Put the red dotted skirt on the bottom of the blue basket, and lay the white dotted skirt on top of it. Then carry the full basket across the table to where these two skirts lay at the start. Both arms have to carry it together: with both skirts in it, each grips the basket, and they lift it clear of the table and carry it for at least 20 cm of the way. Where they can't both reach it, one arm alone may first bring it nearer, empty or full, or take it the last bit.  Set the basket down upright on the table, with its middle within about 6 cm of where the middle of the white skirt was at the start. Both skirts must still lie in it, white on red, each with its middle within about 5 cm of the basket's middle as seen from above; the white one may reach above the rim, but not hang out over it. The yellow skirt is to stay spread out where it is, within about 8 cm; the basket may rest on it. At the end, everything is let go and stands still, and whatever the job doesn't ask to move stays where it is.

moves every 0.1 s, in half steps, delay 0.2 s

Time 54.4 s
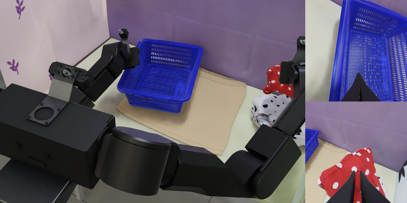C541 R609686506507549587600500492009e569698406 L486722558537572558592466483000e418718484

hold
hold
hold
hold
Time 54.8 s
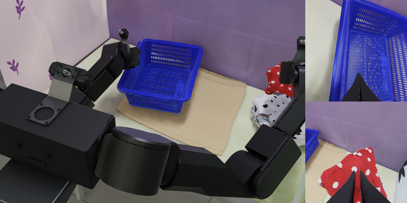C541 R609686506507549587600500492009e569698406 L486722558537572558592466483000e418718484

hold
hold
hold
hold
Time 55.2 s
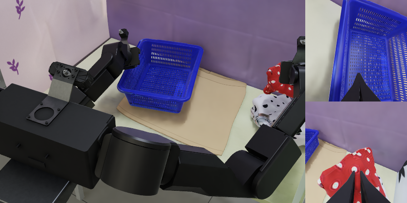C541 R609686506507549587600500492009e569698406 L486722558537572558592466483000e418718484

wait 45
L496496502498502501540
L491492504498502501540
L477480512501504502540
L468470516501506502525
